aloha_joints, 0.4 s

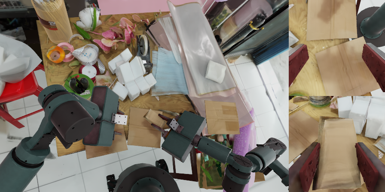R joints 141 -93 15 100 13 -76 -130, 438 14 129, 60 48 -63, 62 -78 -1, 35. L joints -140 -82 137 -85 -69 96 52, 462 154 149, -17 -48 -86, -94 34 0, 57. Camera 407 221 721, 21 -28 -94, -24 -94 23
[-2.451, -1.424, 2.393, -1.491, -1.207, 1.683, 0.911, 0.67, 2.459, -1.625, 0.257, 1.740, 0.226, -1.331, -2.264, 0.41]

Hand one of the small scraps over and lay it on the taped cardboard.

[-2.451, -1.424, 2.393, -1.491, -1.207, 1.683, 0.911, 0.66, 2.377, -1.336, 0.268, 1.827, 0.188, -1.159, -2.211, 0.29]
